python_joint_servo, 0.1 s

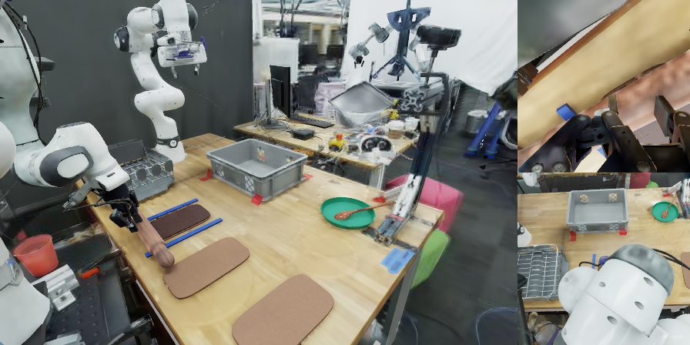R joints 78 25 -17 -159 33 188 58, 265 256 65, 20 -5 -98, 49 87 6, 41. Camera 219 -526 546, 51 75 -43, 81 -58 -5
arm.servo_j([1.363, 0.434, -0.303, -2.783, 0.579, 3.280, 1.017])
arm.gripper.move(0.041)

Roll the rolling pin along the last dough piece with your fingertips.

arm.servo_j([1.283, 0.502, -0.223, -2.752, 0.567, 3.336, 1.038])
arm.gripper.move(0.042)
